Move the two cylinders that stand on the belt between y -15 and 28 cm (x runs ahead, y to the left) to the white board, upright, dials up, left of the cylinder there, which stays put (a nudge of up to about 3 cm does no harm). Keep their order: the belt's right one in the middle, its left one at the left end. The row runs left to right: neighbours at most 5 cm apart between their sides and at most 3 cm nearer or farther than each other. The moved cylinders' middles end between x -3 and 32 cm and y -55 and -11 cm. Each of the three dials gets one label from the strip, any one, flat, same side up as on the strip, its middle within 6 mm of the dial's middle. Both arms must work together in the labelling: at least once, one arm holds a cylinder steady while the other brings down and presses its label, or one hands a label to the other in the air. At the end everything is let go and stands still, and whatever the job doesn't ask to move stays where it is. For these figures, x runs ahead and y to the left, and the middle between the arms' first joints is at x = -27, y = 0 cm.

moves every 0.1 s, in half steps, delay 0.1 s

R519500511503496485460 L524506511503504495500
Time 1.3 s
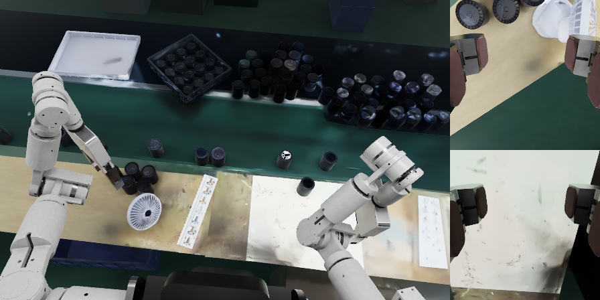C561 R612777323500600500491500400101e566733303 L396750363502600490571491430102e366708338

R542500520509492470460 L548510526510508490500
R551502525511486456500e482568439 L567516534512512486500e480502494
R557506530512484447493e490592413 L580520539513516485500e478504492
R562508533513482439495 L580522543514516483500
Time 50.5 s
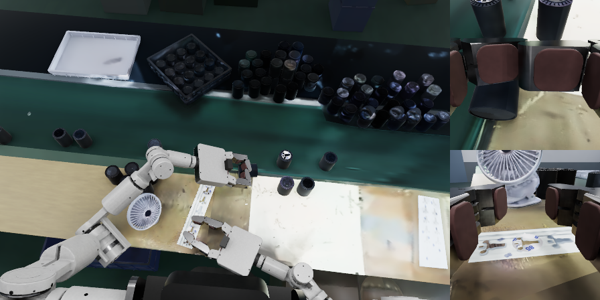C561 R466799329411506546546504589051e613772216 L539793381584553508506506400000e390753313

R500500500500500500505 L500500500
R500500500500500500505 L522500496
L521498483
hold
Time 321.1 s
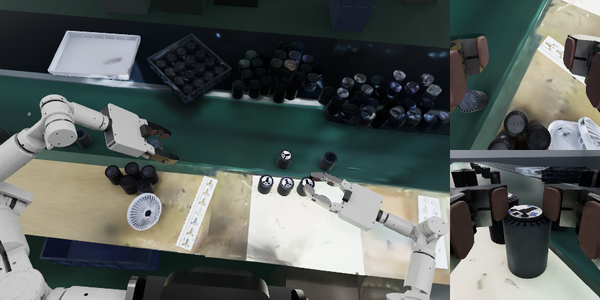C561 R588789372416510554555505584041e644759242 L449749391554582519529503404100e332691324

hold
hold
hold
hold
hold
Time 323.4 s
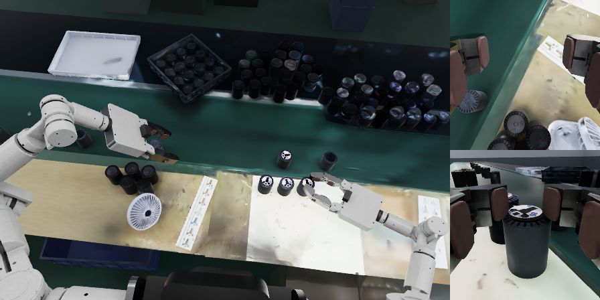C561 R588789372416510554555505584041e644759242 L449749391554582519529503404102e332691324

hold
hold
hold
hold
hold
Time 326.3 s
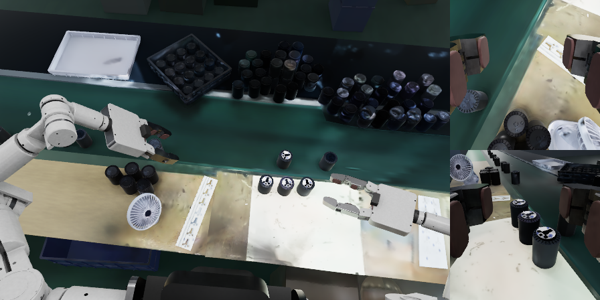C561 R600765354413521544546504589092e661746232 L449749391554582519529503404102e332691324

hold
hold
hold
hold
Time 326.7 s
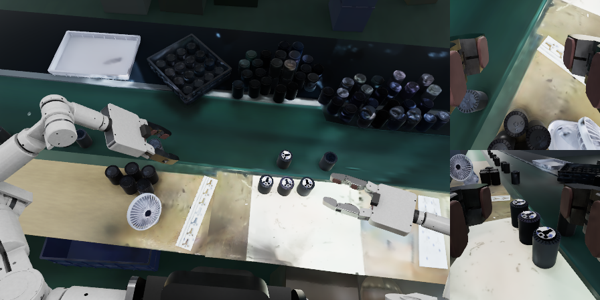C561 R600765354413521544546504589092e661746232 L449749391554582519529503404100e332691324

hold
hold
hold
hold
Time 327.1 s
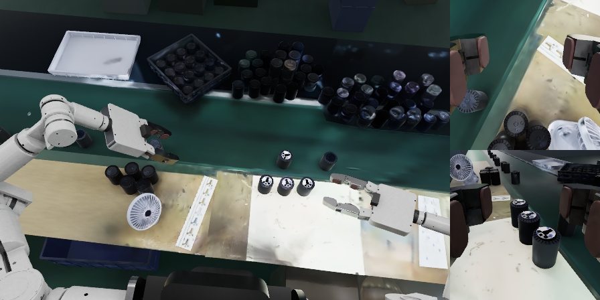C561 R600765354413521544546504589091e661746232 L449749391554582519529503404102e332691324

hold
hold
hold
hold
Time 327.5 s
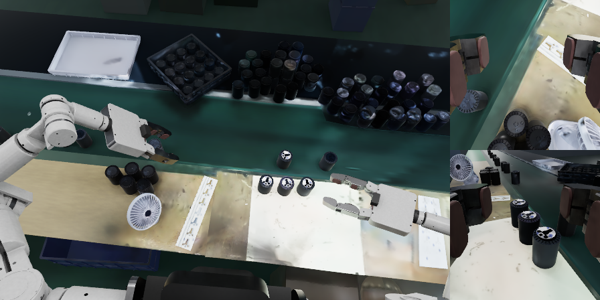C561 R600765354413521544546504589091e661746232 L449749391554582519529503404101e332691324

hold
hold
hold
hold
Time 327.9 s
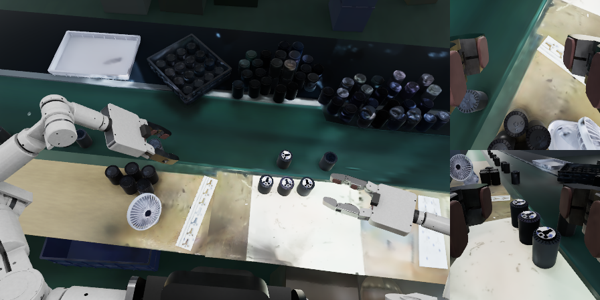C561 R600766354413521544546504589092e661746232 L449749391554582519529503404101e332691324

hold
hold
hold
hold
hold
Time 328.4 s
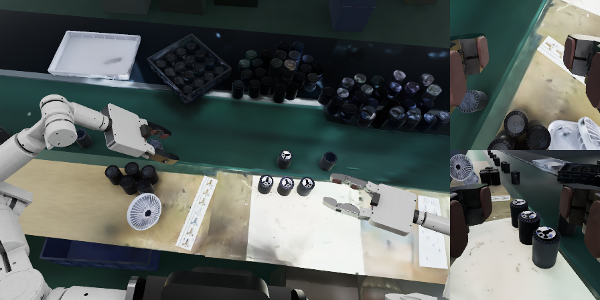C561 R600766354413521544546504589092e661746232 L449749391554582519529503404101e332691324

hold
hold
hold
hold
hold
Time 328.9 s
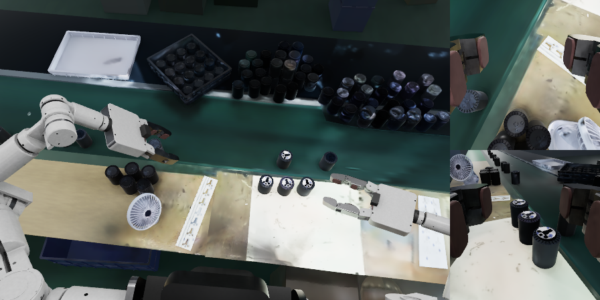C561 R600766354413521544546504589092e661746232 L449749391554582519529503404101e332691324

hold
hold
hold
hold
hold
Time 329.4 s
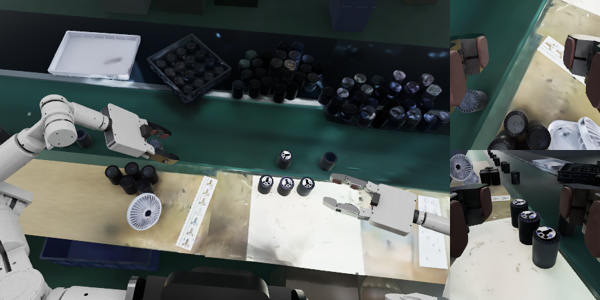C561 R600766354413521544546504589092e661746232 L449749391554582519529503404101e332691324

hold
hold
hold
hold
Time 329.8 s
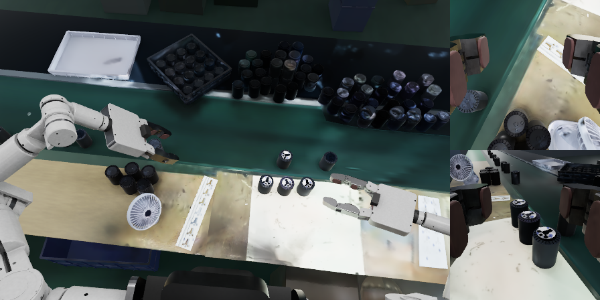C561 R600766354413521544546504589092e661746232 L449749391554582519529503404102e332691324

hold
hold
hold
hold
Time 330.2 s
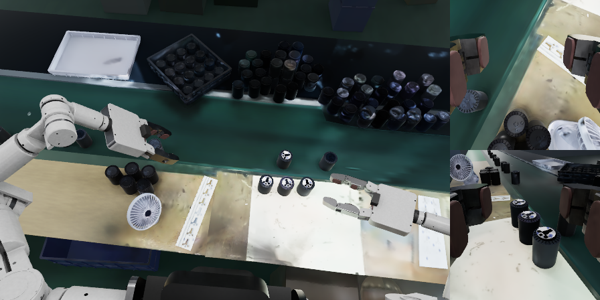C561 R600766354413521544546504589092e661746232 L449749391554582519529503404100e332691324

hold
hold
hold
hold
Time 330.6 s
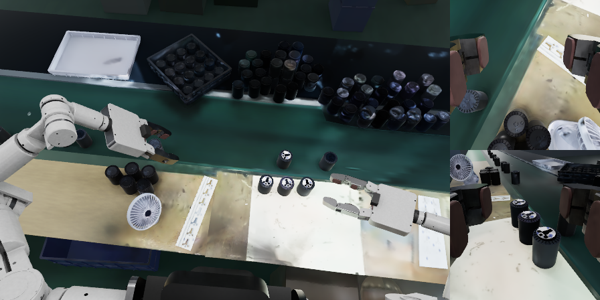C561 R600766354413521544546504589092e661746232 L449749391554582519529503404101e332691324

hold
hold
hold
hold
hold
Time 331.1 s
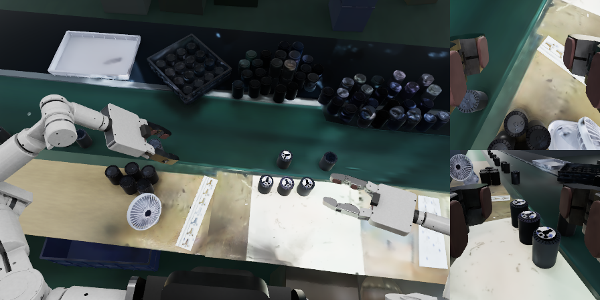C561 R600766354413521544546504589092e661746232 L449749391554582519529503404101e332691324

hold
hold
hold
hold
hold
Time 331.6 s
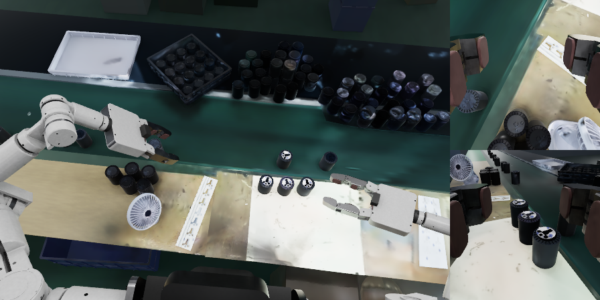C561 R600766354413521544546504589092e661746232 L449749391554582519529503404100e332691324

hold
hold
hold
hold
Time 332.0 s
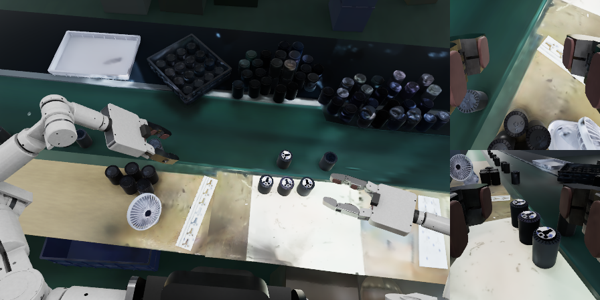C561 R600766354413521544546504589092e661746232 L449749391554582519529503404102e332691324

hold
hold
hold
hold
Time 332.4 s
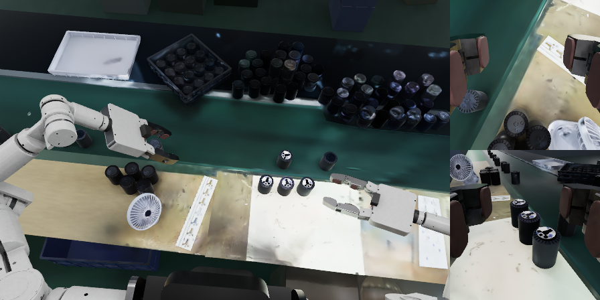C561 R600766354413521544546504589092e661746232 L449749391554582519529503404102e332691324

hold
hold
hold
hold
hold
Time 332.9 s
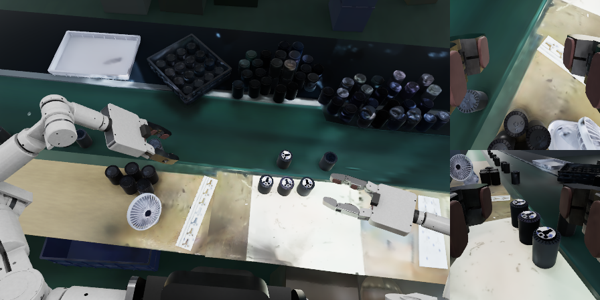C561 R600766354413521544546504589092e661746232 L449749391554582519529503404102e332691324

hold
hold
hold
hold
hold
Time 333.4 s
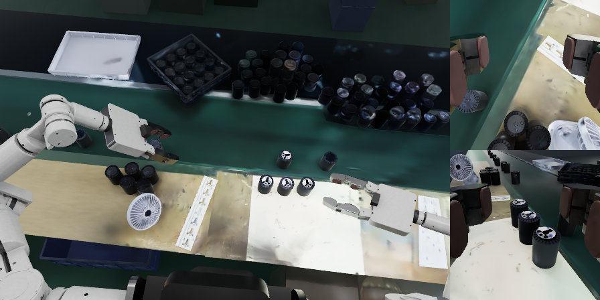C561 R600766354413521544546504589092e661746232 L449749391554582519529503404102e332691324

hold
hold
hold
hold
hold
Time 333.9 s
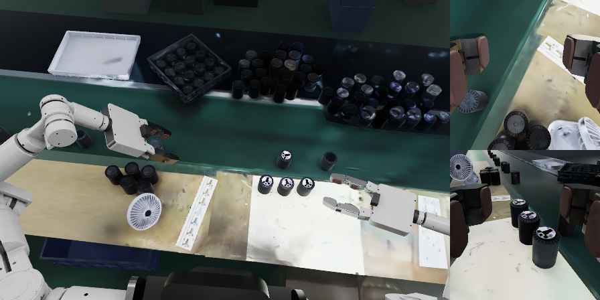C561 R600766354413521544546504589092e661746232 L449749391554582519529503404102e332691324

hold
hold
hold
hold
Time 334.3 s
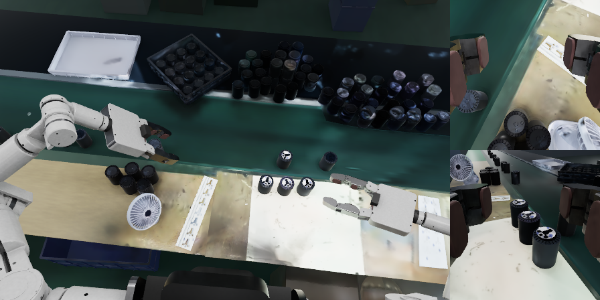C561 R600766354413521544546504589092e661746232 L449749391554582519529503404100e332691324

hold
hold
hold
hold
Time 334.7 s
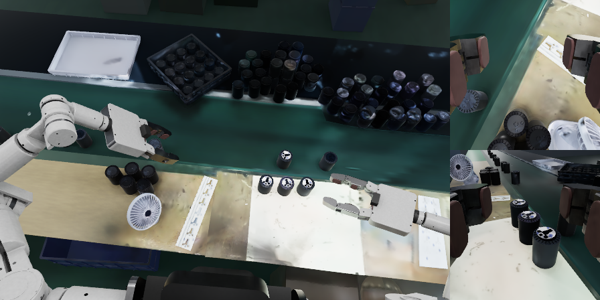C561 R600766354413521544546504589092e661746232 L449749391554582519529503404102e332691324

hold
hold
hold
hold
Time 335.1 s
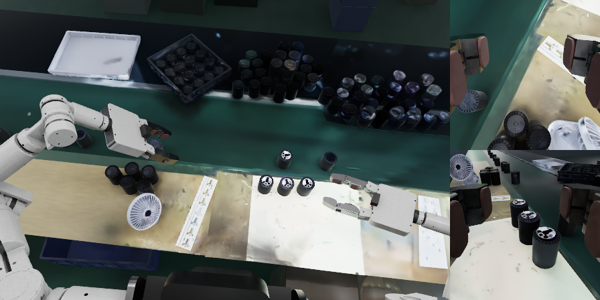C561 R600766354413521544546504589092e661746232 L449749391554582519529503404102e332691324

hold
hold
hold
hold
hold
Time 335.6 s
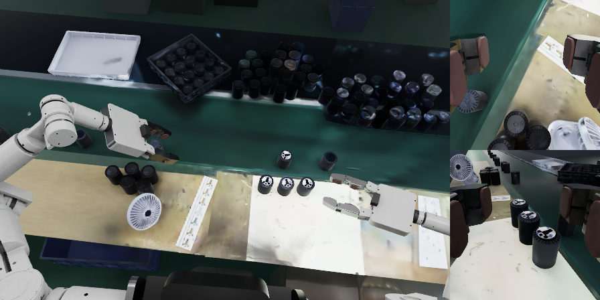C561 R600766354413521544546504589092e661746232 L449749391554582519529503404102e332691324

hold
hold
hold
hold
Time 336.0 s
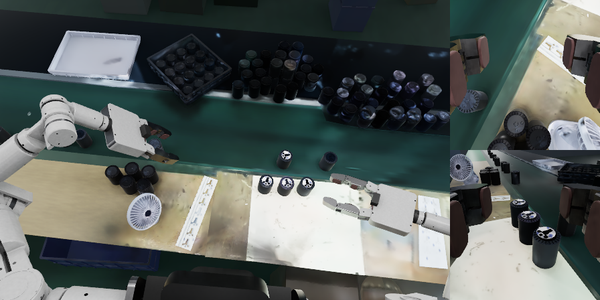C561 R600766354413521544546504589092e661746232 L449749391554582519529503404101e332691324

done
